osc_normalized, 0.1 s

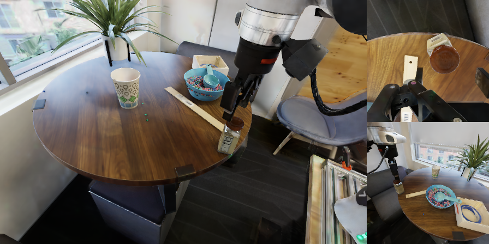R 463 142 135, -1 0 -100, 18 98 0, 72. Camera 414 514 400, 33 -67 -67, -85 -52 10

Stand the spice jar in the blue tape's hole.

[0.000, 0.000, 0.000, 0.000, 0.000, 0.000, -0.64]
